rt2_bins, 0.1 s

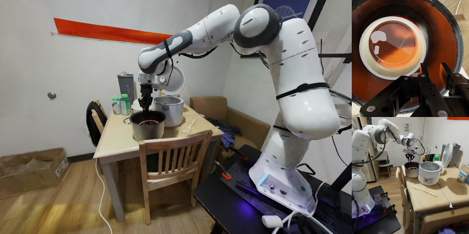R 633 272 204, -5 12 -99, -54 83 13, 24. Camera 16 574 481, 67 -61 -42, -65 -76 5

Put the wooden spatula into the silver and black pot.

0 115 111 126 130 127 141 164
